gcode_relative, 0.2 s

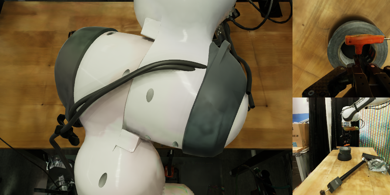R 571 -196 168, 0 0 -100, 79 62 0, 2. Camera 3 -22 817, 41 3 -91, 7 -100 0

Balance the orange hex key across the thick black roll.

G91 G1 X-0.2 Y0.7 Z-1.6 A0.0 B-0.2 C-0.1 S0.1
